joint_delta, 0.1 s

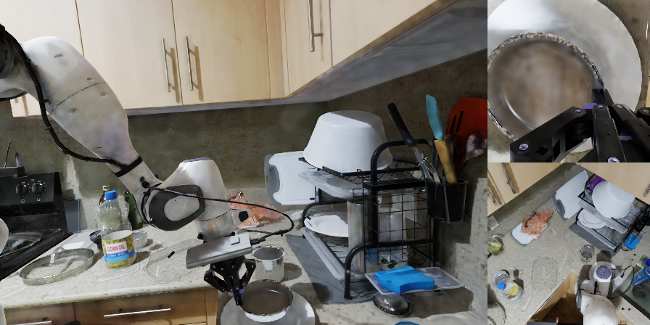R joints -20 1 -4 -148 -14 160 -57, 452 -197 66, 14 -14 -98, -70 69 -20, 3. Camera 88 -642 457, 68 73 -12, 72 -69 -8

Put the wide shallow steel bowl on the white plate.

R499552495507485543514497
